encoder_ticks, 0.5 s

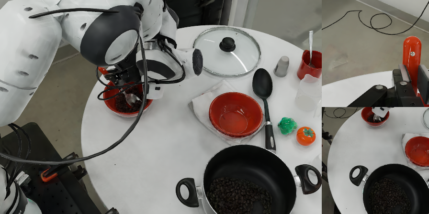R joints -3 46 14 -112 52 121 30, 453 273 108, -39 74 -54, 89 47 -1, 15. Camera 68 -480 1072, 36 46 -81, 79 -62 0
2020,2569,2208,774,2635,3419,2390,15

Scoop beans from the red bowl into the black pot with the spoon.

2166,2468,2169,654,2593,3677,2495,0
